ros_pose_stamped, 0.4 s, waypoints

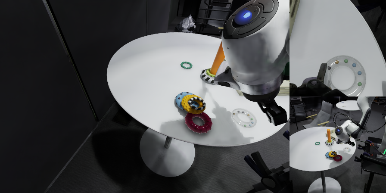R 375 72 108, -15 -62 -77, -95 30 -6, 88. Camera 282 521 439, 62 -30 -72, -42 -91 1
pose: {position: {x: 0.3753, y: 0.0722, z: 0.1079}, orientation: {x: 0.546, y: -0.764, z: 0.223, w: 0.260}}
gripper: {position: 0.0876}

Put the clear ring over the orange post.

pose: {position: {x: 0.4000, y: 0.0834, z: 0.0458}, orientation: {x: 0.652, y: -0.654, z: 0.270, w: 0.272}}
